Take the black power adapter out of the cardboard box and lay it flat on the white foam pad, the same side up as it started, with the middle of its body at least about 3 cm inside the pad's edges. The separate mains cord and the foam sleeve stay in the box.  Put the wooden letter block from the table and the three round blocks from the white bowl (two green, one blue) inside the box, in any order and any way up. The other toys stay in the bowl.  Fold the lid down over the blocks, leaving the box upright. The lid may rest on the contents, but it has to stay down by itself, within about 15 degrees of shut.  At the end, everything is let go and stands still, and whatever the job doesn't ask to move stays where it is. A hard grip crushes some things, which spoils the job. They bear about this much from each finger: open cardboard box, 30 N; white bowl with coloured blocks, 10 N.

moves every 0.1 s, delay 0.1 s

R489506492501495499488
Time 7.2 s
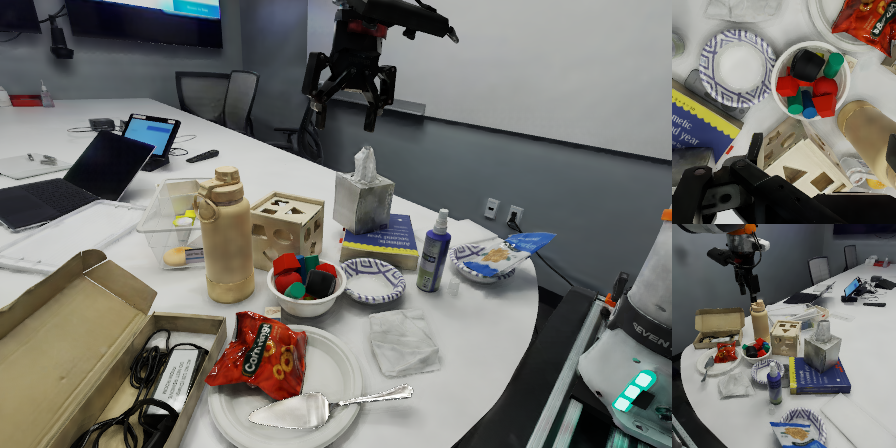C526 R503532385493600498413493451088e609439328

R479513483502491499488
R473516479503488498490
R466519478504485498500
R463519479504484499500
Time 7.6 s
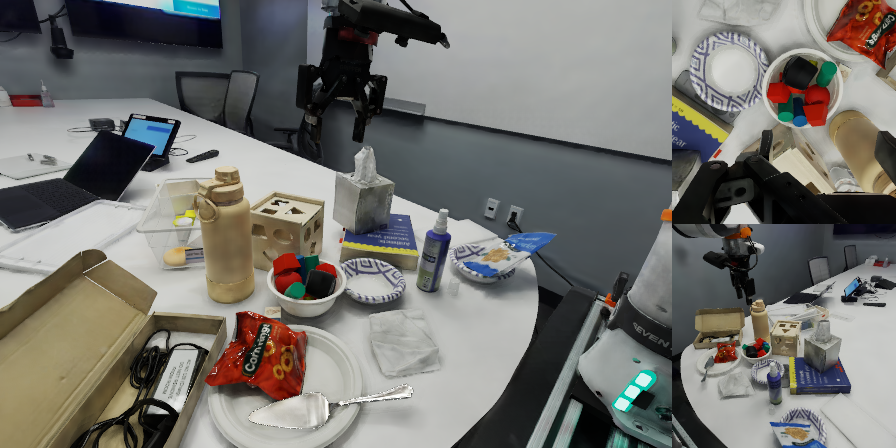C526 R499535380494600498417494445076e606439329

R460518480504484499500
R459519479503483499500
R458519479503483498500
R458519479503483499500
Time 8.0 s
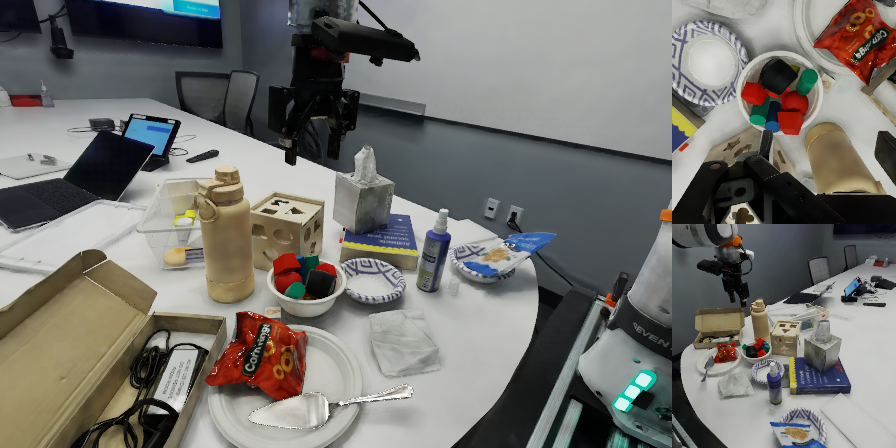C526 R490542371497600501426498433076e600440332

R457519479504483499500
R456519478504482499500
R457519478504482499500
R456519477503483499500
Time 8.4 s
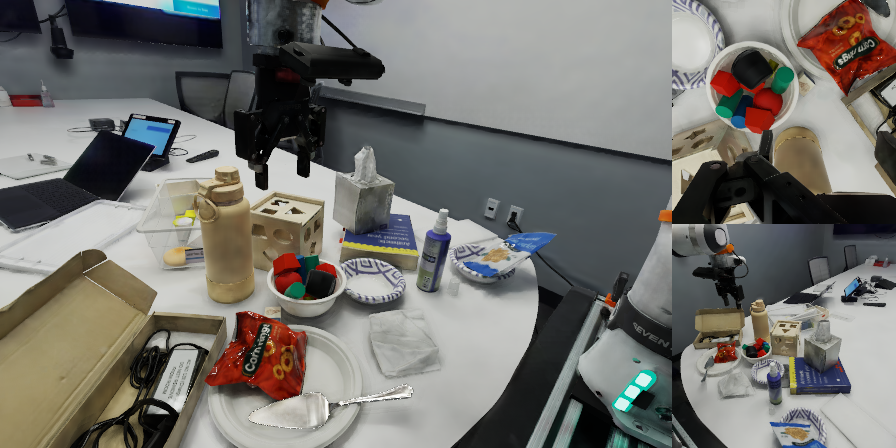C526 R480548363499600504438502422076e591442336

R455519478503483499500
R455519478503483499500
R455520477503483499500
R454520477503483499500
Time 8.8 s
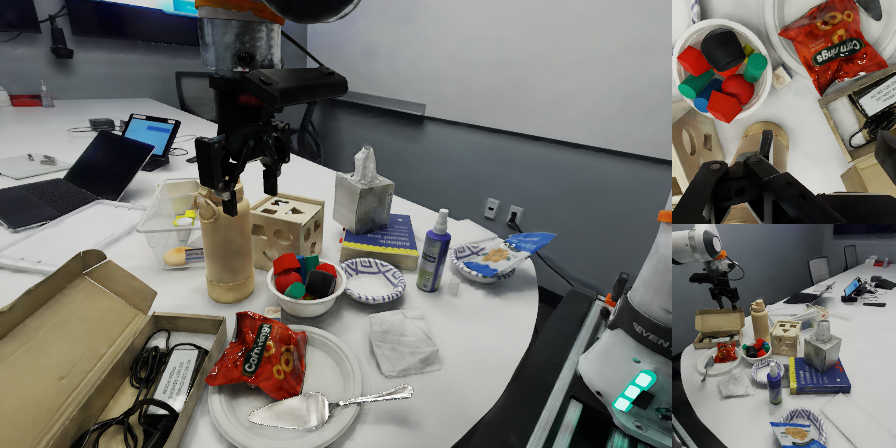C526 R470554356500600507451506413076e582445340

R455520477503483498500
R455520476502483498500
R456520476502483498500
R457519477503483497500
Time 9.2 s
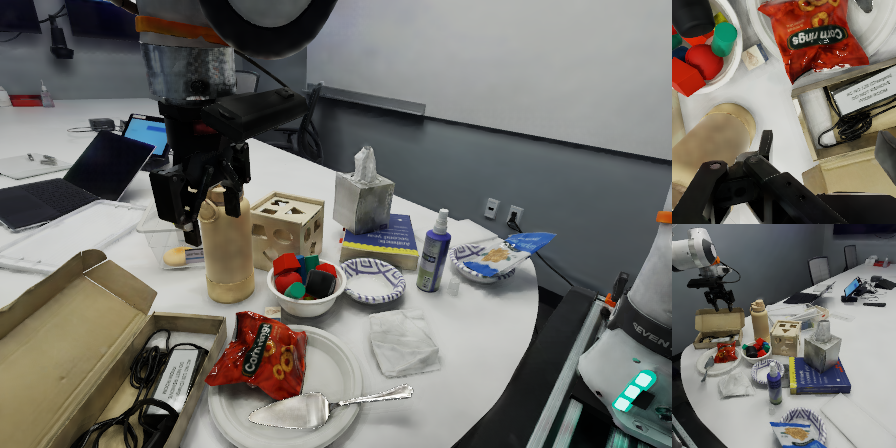C526 R460560347499600510466509406076e571451343

R459521478503482497500
R459523479504482496500
R461525481504482496500
R463531487503487497500
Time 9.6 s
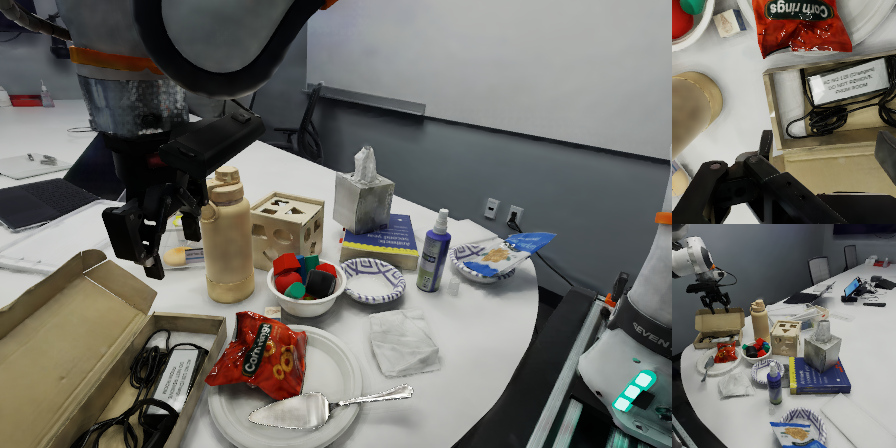C526 R449567340499599513483512402076e561458344

R465535491502491497500
R467538496502494498500
R471539501502496498500
R474537504502498499500
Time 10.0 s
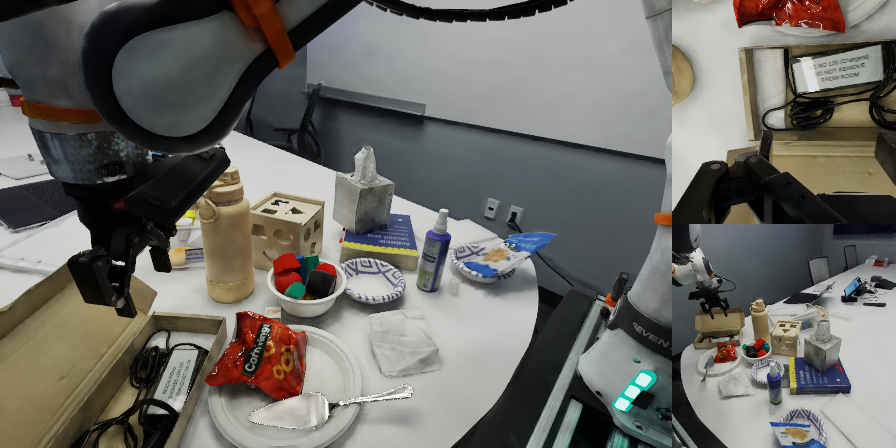C526 R442578335500599513491513401076e551467344

R478532505
R480526505
R481519504
R482515504
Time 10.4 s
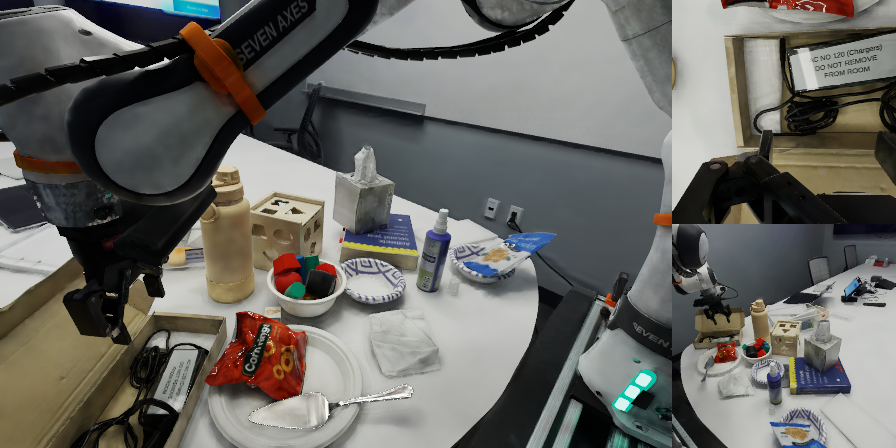C526 R438588336502599514492514401076e545475345

R484512503
R485510503
R486509503
R487508503
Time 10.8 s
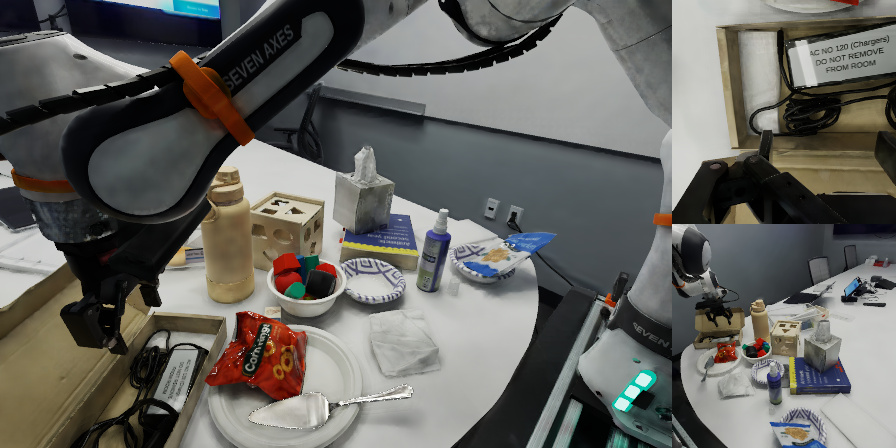C526 R436592336502599514492514401076e543479345

R487508504
R487508504
R488505503
R489503503
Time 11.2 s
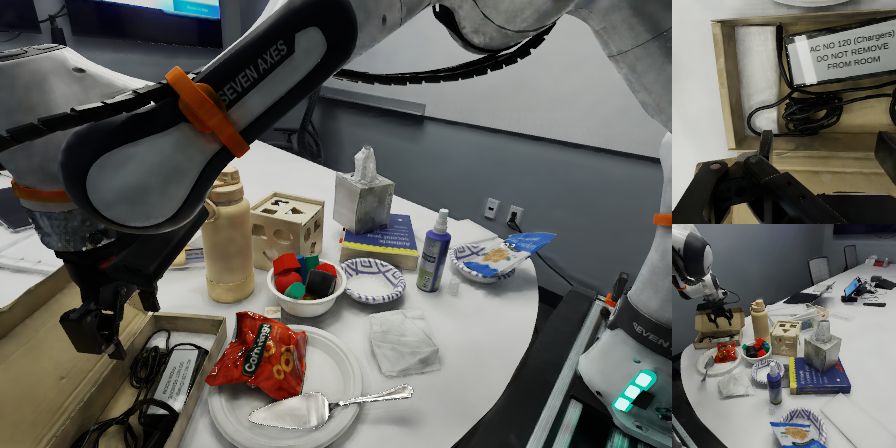C526 R435595336502599514492514401076e542481344

R490501503
R491500503
R493499502
R495500501
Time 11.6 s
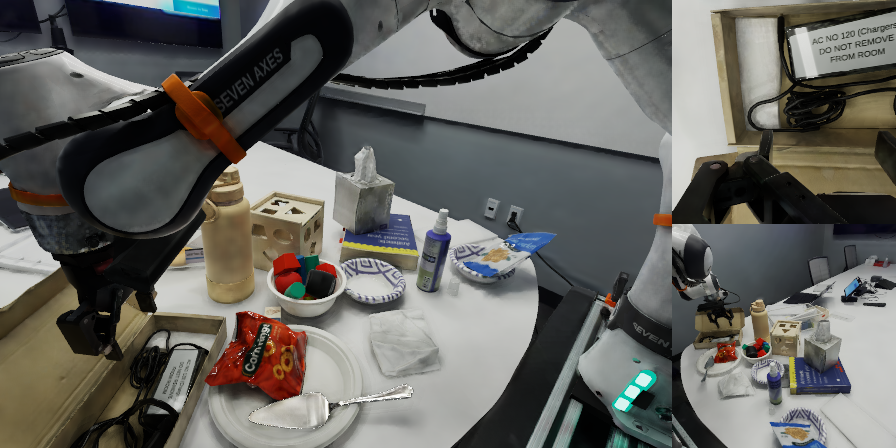C526 R433596337501599515492515401076e541482344

R497500501
hold
hold
hold
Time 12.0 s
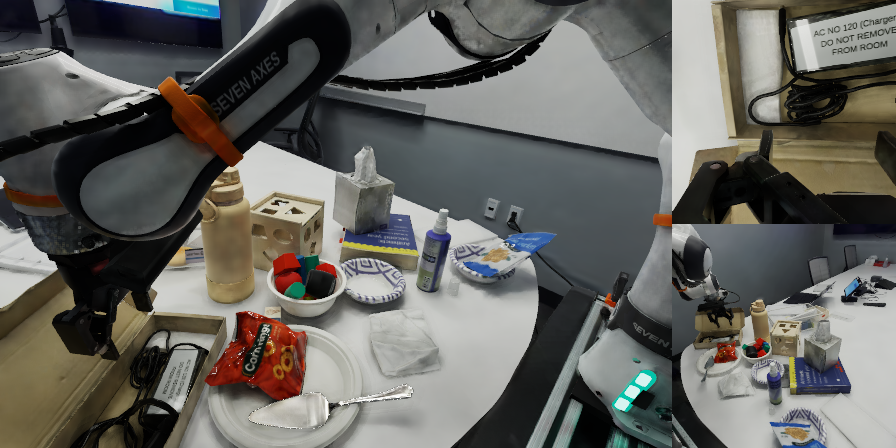C526 R432596337500599515492515401076e541483344

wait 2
R503510501
R504521502
R505530503
R506534503
R505532502
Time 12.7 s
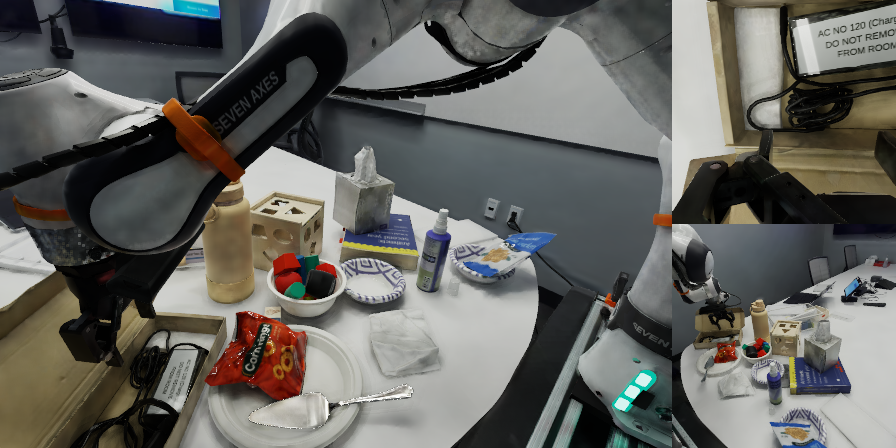C526 R433601338500599515493515401076e540485344

R505528502
R504522501
R503517501
R502512501
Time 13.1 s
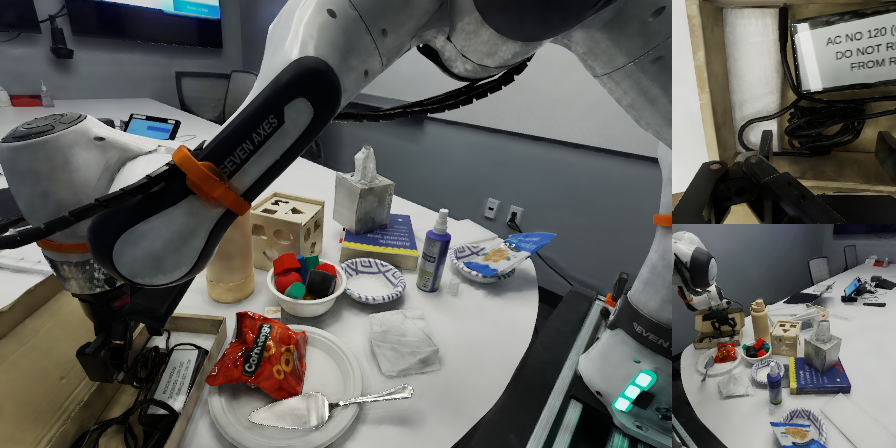C526 R434610339500599515494515401076e538489345

R501509501
R500505500
R500503500
hold
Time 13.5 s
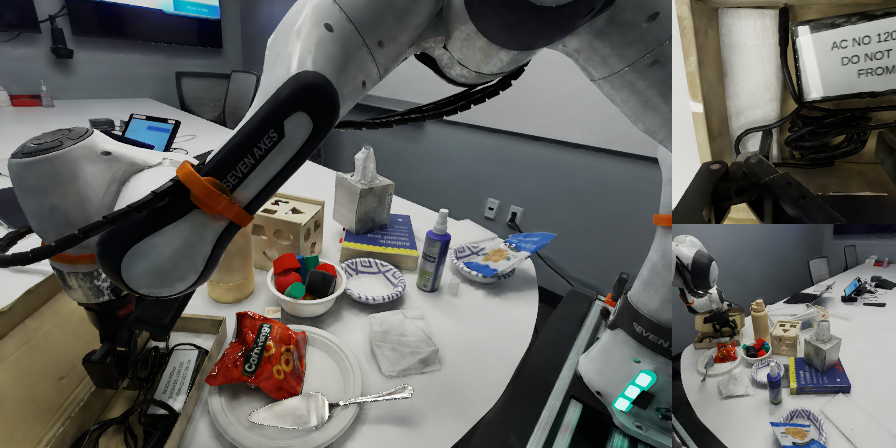C526 R434613339500599515494515401076e537491345

hold
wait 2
R500500499500502500460
R500500499500502500460
R500500500500502500460
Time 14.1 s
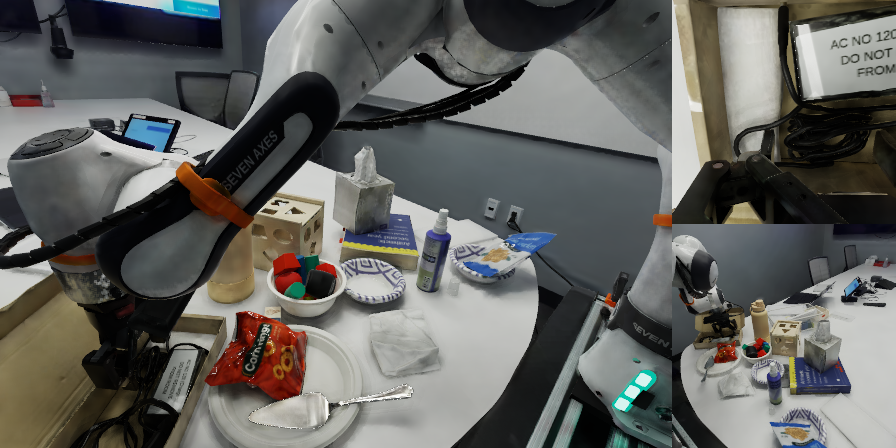C526 R434613339500599515494515401069e537491345

R501500500500501500460
R501500499499501500460
R501500499499500499460
R501500499499500499460
